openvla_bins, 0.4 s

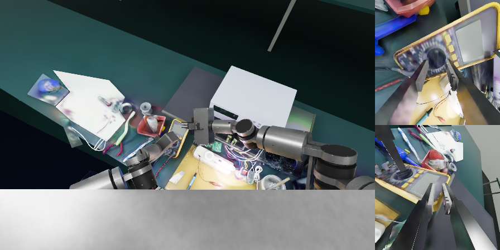R -14 0 814, -73 -3 68, -4 -100 -8, 11. L -77 82 831, 29 -9 95, 70 -66 -27, 26. Base. Camera 869, 0 -47 -88

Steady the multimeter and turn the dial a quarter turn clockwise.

128 130 130 128 128 128 23 129 129 130 128 128 128 87 128 128 128
